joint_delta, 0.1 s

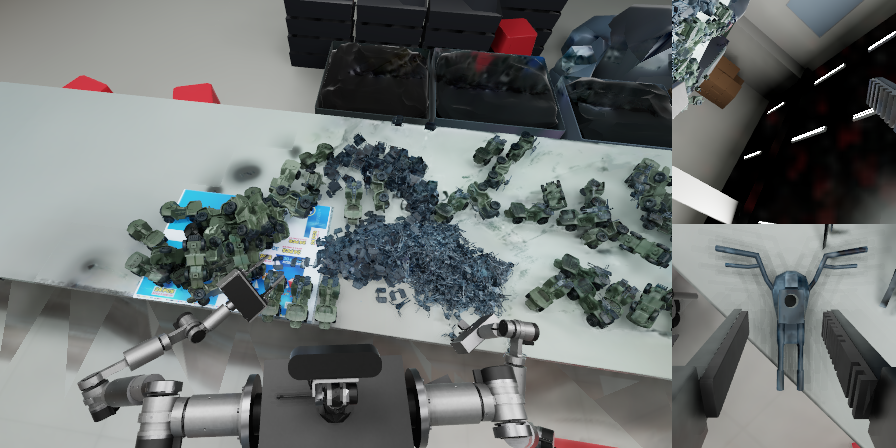R joints 91 -60 -69 -106 41 104 -41, 275 -466 36, 21 13 -97, 56 -83 1, 35. L joints -97 -38 145 -111 127 22 65, 461 183 274, 69 -72 3, 46 48 75, 88. Camera -105 9 1384, 55 -3 -83, -4 -100 1

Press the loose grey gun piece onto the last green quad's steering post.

R505500498502497502503499 L504497499497497497508499
